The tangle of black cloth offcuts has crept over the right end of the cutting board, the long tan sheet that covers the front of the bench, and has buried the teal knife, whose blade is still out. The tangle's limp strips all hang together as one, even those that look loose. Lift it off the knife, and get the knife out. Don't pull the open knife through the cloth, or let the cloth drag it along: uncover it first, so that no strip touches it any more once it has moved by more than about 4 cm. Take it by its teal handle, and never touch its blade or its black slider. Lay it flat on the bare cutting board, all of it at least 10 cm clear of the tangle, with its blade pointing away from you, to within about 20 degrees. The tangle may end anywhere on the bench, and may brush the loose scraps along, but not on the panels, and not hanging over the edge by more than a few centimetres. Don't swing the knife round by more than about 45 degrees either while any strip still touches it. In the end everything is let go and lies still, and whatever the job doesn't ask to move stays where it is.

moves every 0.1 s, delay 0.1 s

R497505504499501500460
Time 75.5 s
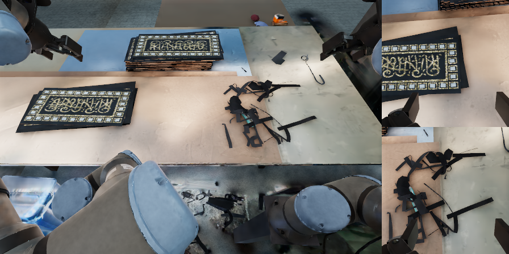C555 R609586369502588547600500495088 L405587376500588548600504493088

R493510509498502500460
R485522520496503501462
R479530527495504502478
R473539535493506502492
R471542538492507502500
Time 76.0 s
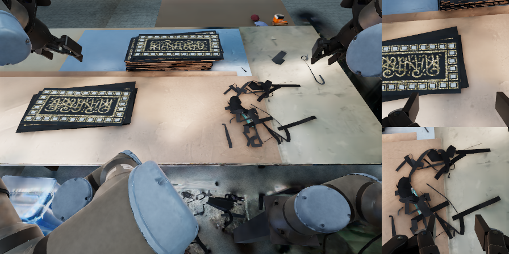C555 R603595376503590543600502491048 L405587376500588548600504493088

R470545540491507501500
R470544540492507502500
R469543540492507502500
R469543540492507502500
R468543540492507502500
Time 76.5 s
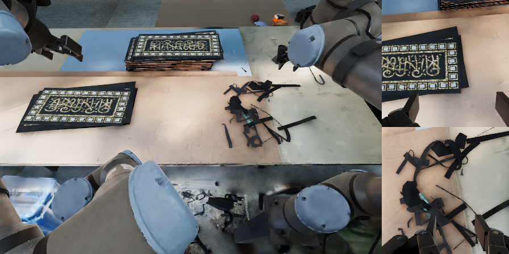C555 R590615394504595530598503479048 L405587376500588548600504493088

R469543540492507502500
R469544541493506502500
R469545541493505502500
R470547539493506502500
R471548537493506502500
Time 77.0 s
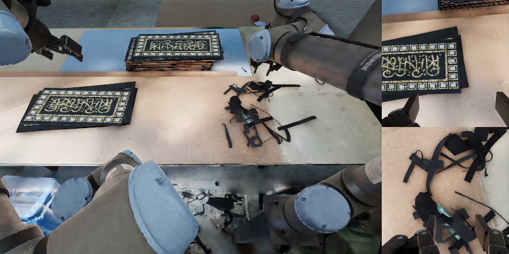C555 R576635413503598518595503469048 L405587376500588548600504493088

R473550534492507502500
R475552531491508502500
R481552524491508502500
R487551517491507502500
R493538510494505501500
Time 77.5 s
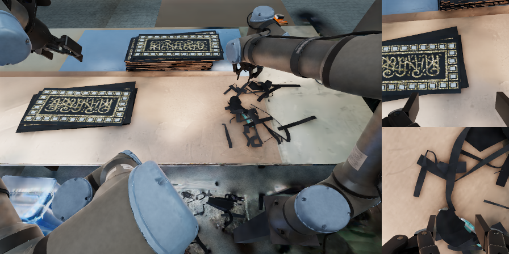C555 R565659427501600505591501458048 L405587376500588548600504493088

R495527507496504501500
R498512503
R499506502
hold
hold
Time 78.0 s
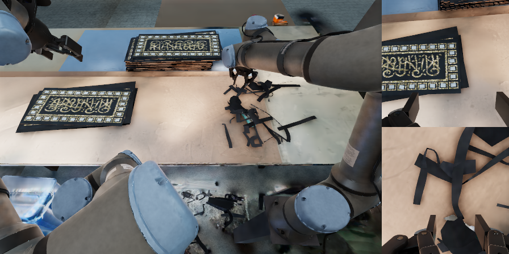C555 R563668429500600500589500454048 L405587376500588548600504493088

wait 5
R501508501
R502516501
R505533500
R506544499
R505542498
R503533498
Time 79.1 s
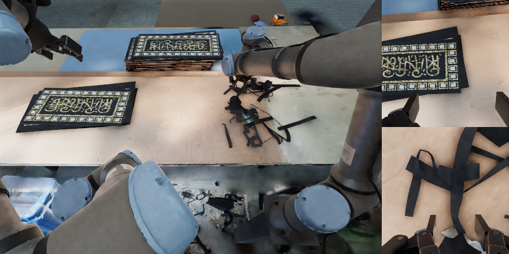C555 R565680430500600500589500454048 L405587376500588548600504493088

R502523499
R501521499
R501512499
R500505498
R500501499
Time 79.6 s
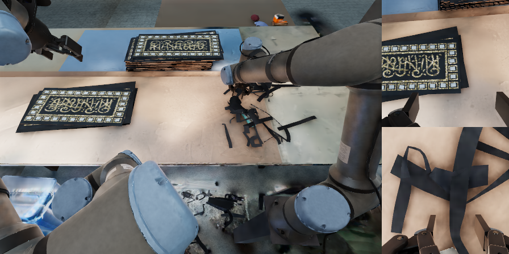C555 R565689430500600500589500454048 L405587376500588548600504493088

hold
R500500499500499500460
R500500499500499500460
R500500499500500500460
R500500500500500500470
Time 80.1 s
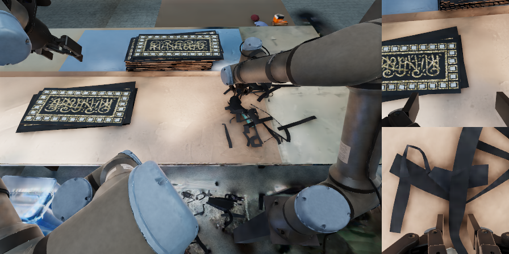C555 R565689429500600500589500455024 L405587376500588548600504493088

R500500500500500500482
R500499500500500500485
R500500500500500500485
R500500500500500500485
R500492500
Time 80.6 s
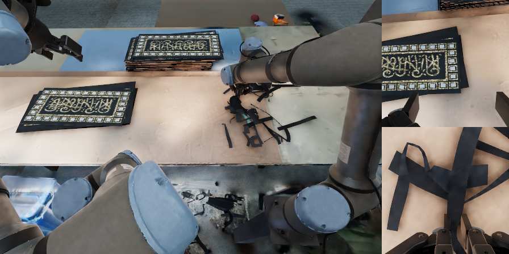C555 R565689429500600500589500454015 L405587376500588548600504493088

R500484500
R500465500
R499452501
R502439493
R504437485
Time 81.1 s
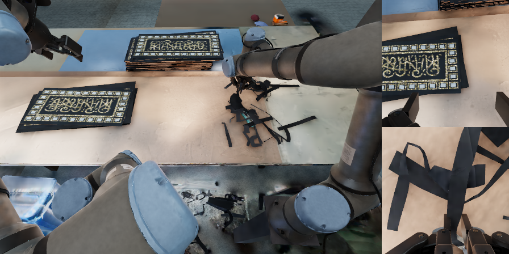C555 R565676429500600499589500454015 L405587376500588548600504493088

R509438472
R511443465
R514448456
R514452453
R515454450
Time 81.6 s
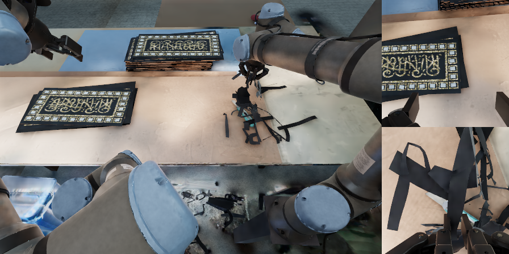C555 R570650414500600500589500455015 L405587376500588548600504493088

R516454451
R516455451
R516454450
R517454452
R519452454
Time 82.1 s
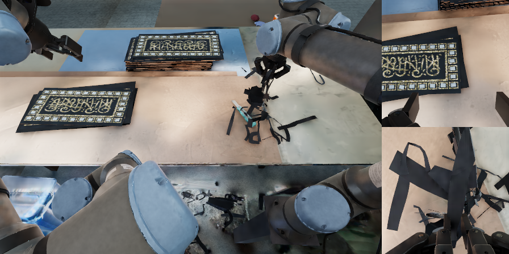C555 R577628391500600500589500455015 L405587376500588548600504493088

R523450459
R525447463
R530445471
R532444477
R533447485
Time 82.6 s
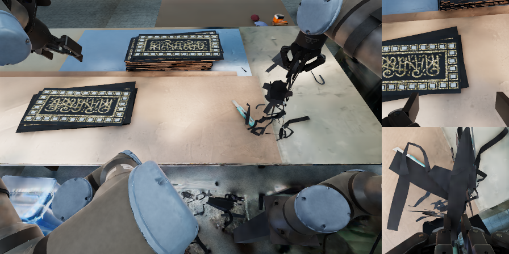C555 R588605374500600500589500455015 L405587376500588548600504493088

R531452488
R523465492
R516475494
R507489498
R503495500
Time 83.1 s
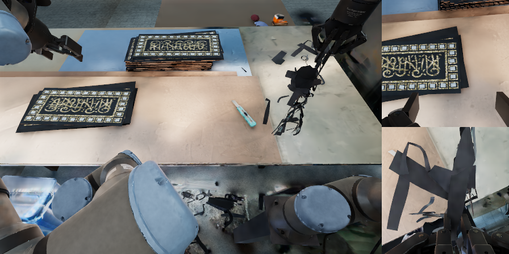C555 R599587369500600500589500455015 L405587376500588548600504493088

hold
hold
hold
hold
hold
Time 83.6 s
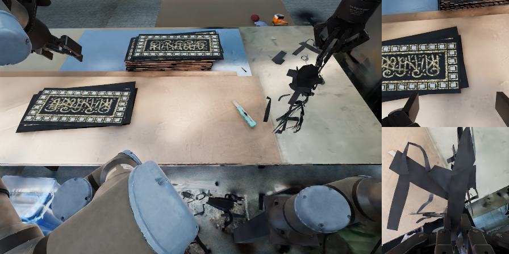C555 R599587369500600500589500455015 L405587376500588548600504493088

hold
hold
hold
hold
hold
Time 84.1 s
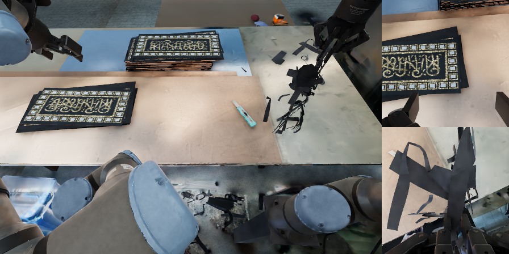C555 R600587369500600500589500454015 L405587376500588548600504493088

hold
R506501505 L508503501499499500473
R512501511 L515507501499499500473
R525502524 L534515503497497499475
R535503533 L546521504496496499491
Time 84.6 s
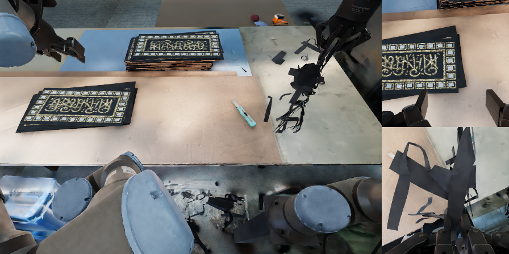C555 R603587371500600500589500454015 L408589377500588547600503494065

R546506542 L560526506495495498500
R550508544 L562529506495495499500
R552517542 L566530506495495498500
R552526538 L566529506495494499500
R549538531 L566529506495494498500
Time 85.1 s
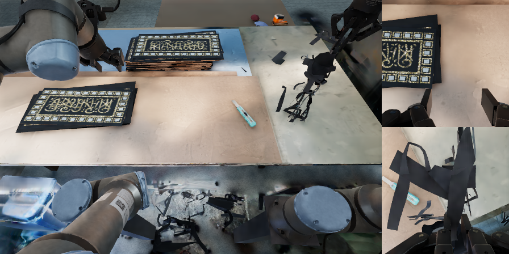C555 R624592389500600500589500454015 L436601379498591541600501502060

R547545526 L566529507494494499500
R543553517 L566529507495495498500
R541557513 L566528507495495499500
R538559509 L566529506495495498500
R538560509 L566528507495494499500
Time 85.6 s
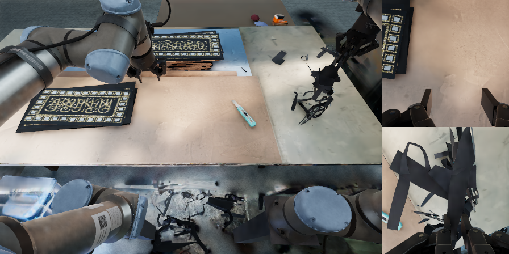C555 R645614399500600500589500454015 L466614381497595532599499511060

R537560508 L566528506495494498500
R537561508 L566528506495494499500
R537561508 L566528506495495498500
R537561508 L566529507495494499500
R537561508 L566529507495494498500
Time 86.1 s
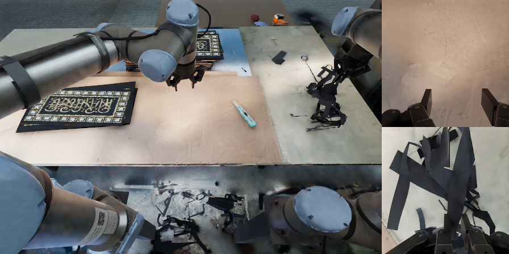C555 R662641403500600500589500454015 L497627383497597524598498520060

R537561508 L567529506494494498500
R537561508 L567529506494495498500
R537561507 L567529506494495499500
R533554507 L566530506495495499500
R529547507 L566531505495495499500
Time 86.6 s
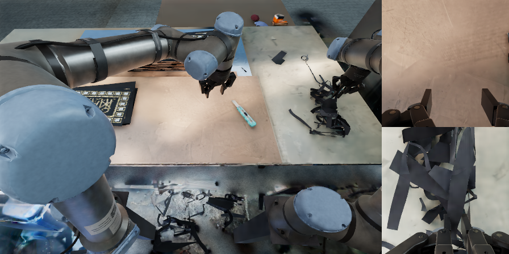C555 R680669407500600500589500454015 L527641386497599515596498529060

R522536506 L566533505496495499500
R518530505 L565534505495495499500
R514522504 L561538505495495498500
R512519503 L559541505494494498500
R507511502 L549546503494494498500
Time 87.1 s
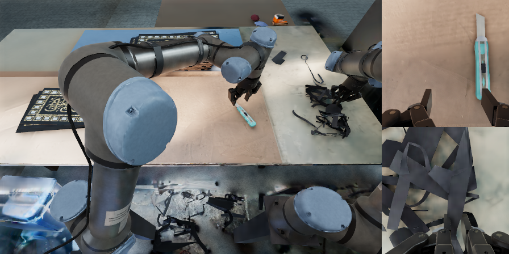C555 R689684409500600500589500454015 L557656388499600507593499537060

R503505501 L542547503494494499500
L527538501495496499500
L520527502497497499500
L508513500
L505506500
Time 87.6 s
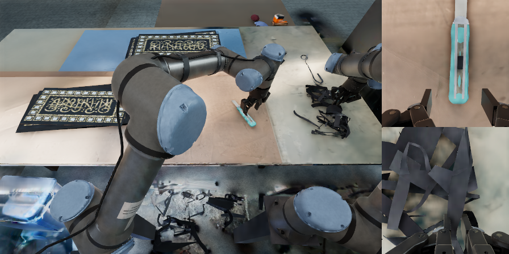C555 R690686409500600500589500454015 L571673389500600500590500544060

hold
hold
hold
hold
R500500500500500500535 L501502500
R500500500500500500535 L501505501
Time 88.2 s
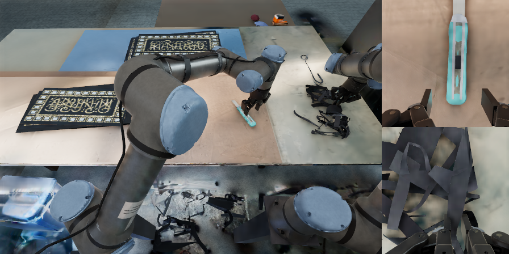C555 R690686409500600500589500454015 L572674389500600500590500544060

R500500500500500500535 L501510501
R500499500500500500525 L502513501500501500500
R500492500500500500513 L502517501
R500484500 L502519501
R500464500 L501518501500501501500
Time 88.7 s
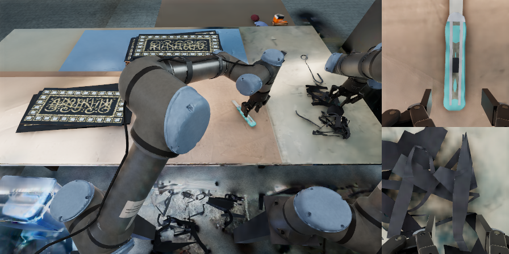C555 R690685409499600500589500454050 L573678390500600500590500543060

R500450501 L501515500
R500436501 L500512500
R500432500 L500511501
R500432500 L499511500
R500438500 L499512500
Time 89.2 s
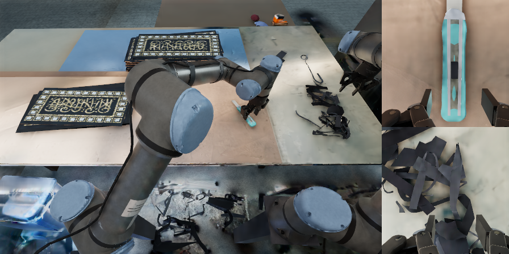C555 R690661409499600499589500454050 L574685390500600500591500542060

R500455501 L499510500
R500468500 L499509500
R499485500 L499506499
R499491500 L499503499
R500497500
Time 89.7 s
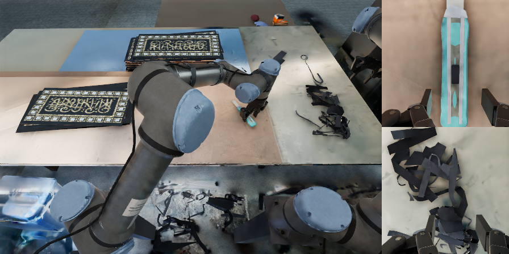C555 R690645409500600500589500454050 L574688390500600500591500542060

R500498500
R500498500
R499498500
hold
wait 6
L500500500500500500460
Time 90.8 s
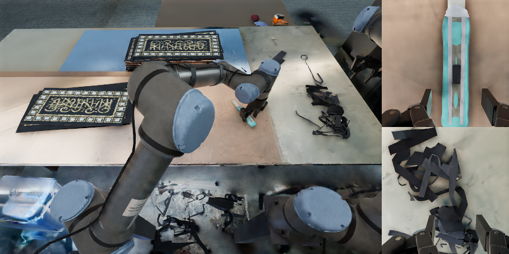C555 R690644409500600500589500454050 L574688390500600500591500542060

L500500500500500500460
L500500500500500500460
L500500500500500500460
L500500500500500500469
L500500501500500500469
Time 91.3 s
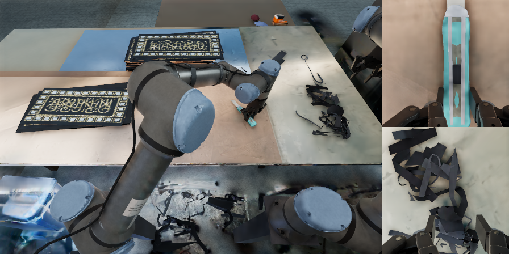C555 R690644409500600500589500454050 L574688390500600500591500542031

L500500500500500500469
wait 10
L499494501500501500490
L499487501
L491478501500508499490
L484472502500515499490
L467479502500520499490
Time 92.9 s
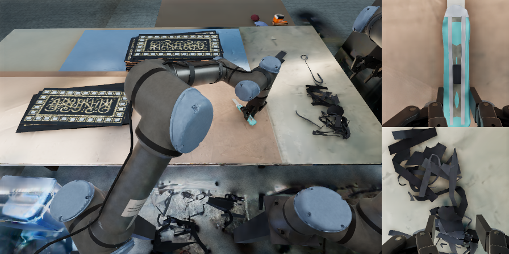C555 R690644409500600500589500454050 L572684390500600500593500537031

L456487502500521500490
L453500502500521500490
L460506502500522500490
L474514502501517500490
L484516502501512499490
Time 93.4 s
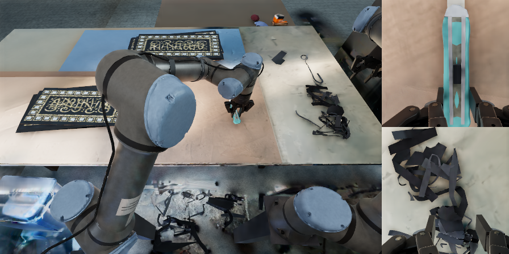C555 R690644409500600500589500454050 L554682390500600499600500504031

L494516501500505499490
L496515501
L499509501
L499504501
hold
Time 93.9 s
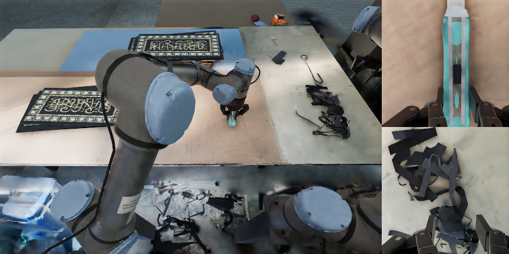C555 R690644409500600500589500454050 L551688391500600500600500497031

hold
L500500500500500500539
L500500500500500500539
L500500500500500500539
L500500500500500500529
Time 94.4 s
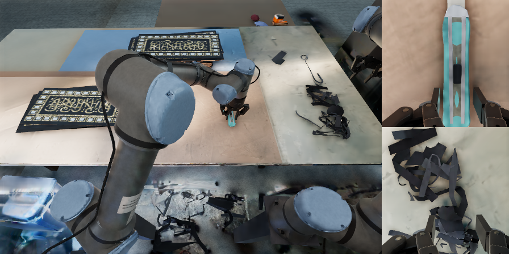C555 R690644409500600500589500454050 L551688391500600499600500497048

L500493500500500500516
L500487500
L500470500
L499458501
L495444501
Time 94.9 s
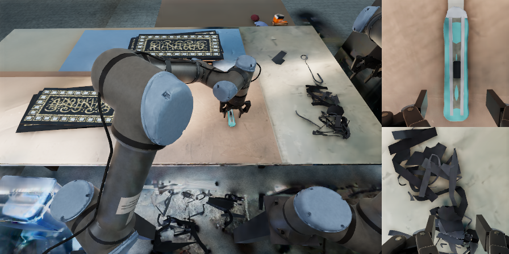C555 R690644409500600500589500454050 L551682391500600499600500497070

L491439501
L490441501
L490448501
L493462501
L495472501
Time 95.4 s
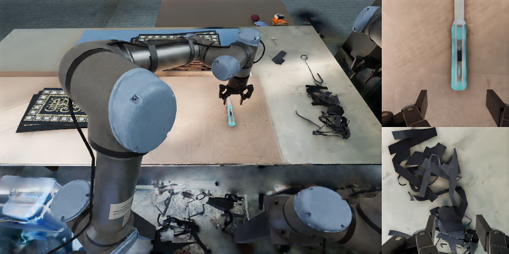C555 R690644409500600500589500454050 L547658391500600499600500497070

L498486501
L499493500
L500497500
L500497500
L500497500
L500497500
hold
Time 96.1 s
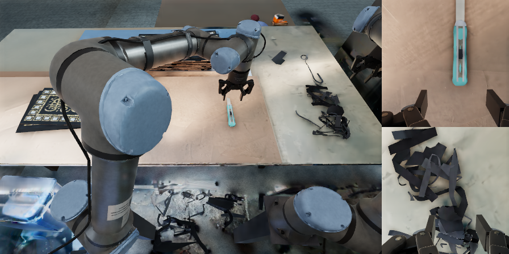C555 R690644409500600500589500454050 L546653391500600499600500497070

hold
hold
hold
hold
hold
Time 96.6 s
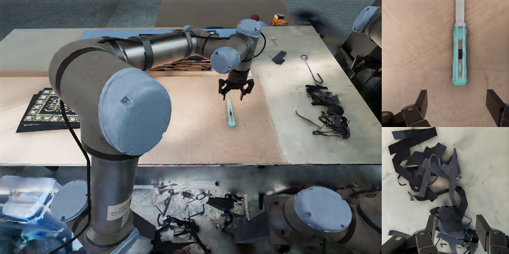C555 R690644409500600500589500454050 L546653391500600499600500497070

hold
hold
hold
hold
hold
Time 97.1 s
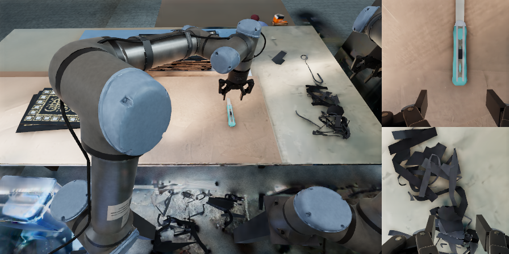C555 R690644409500600500589500454050 L546653391500600499600500497070

hold
hold
hold
hold
hold
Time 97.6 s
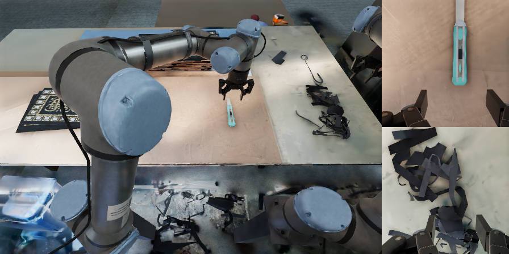C555 R690644409500600500589500454050 L546653391500600499600500497070

done
